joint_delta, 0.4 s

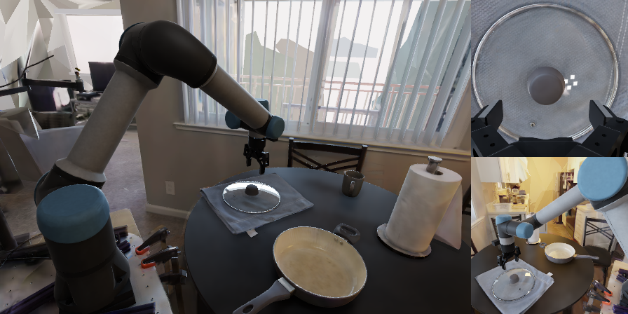R joints -171 -54 88 -125 -90 7, 648 235 152, 1 0 -100, 3 -100 0, 85. Camera 46 -497 613, 51 76 -40, 84 -55 3

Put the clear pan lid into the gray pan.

R502509497500500493500
